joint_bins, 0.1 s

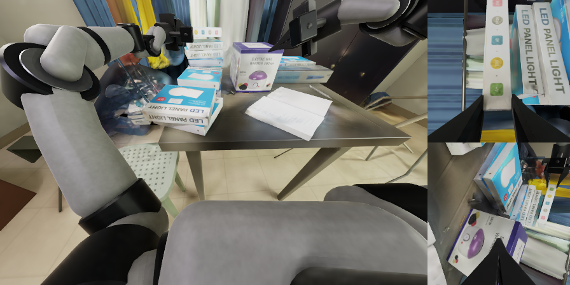R joints 31 114 91 -119 46 -11 -51, 493 -105 175, 57 65 -50, 34 37 86, 0. L joints 42 161 60 -63 53 -27 -2, 745 188 195, 86 -51 -2, -2 1 -100, 31. Torso joints 201. Base. Camera 63 61 233, 70 0 -72, 1 -100 0

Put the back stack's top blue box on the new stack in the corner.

128 128 128 128 128 128 128 0 128 128 128 128 128 128 128 72 128 128 128 128
